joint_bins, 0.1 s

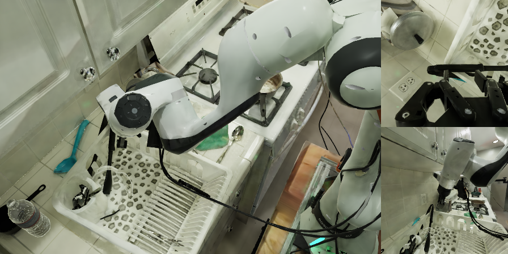R joints -3 13 18 -122 -61 148 34, 639 113 197, 49 -28 -82, -36 79 -49, 47. Camera 181 467 929, 31 -50 -81, -85 -52 0

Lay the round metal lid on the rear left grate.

127 128 127 128 126 128 124 140
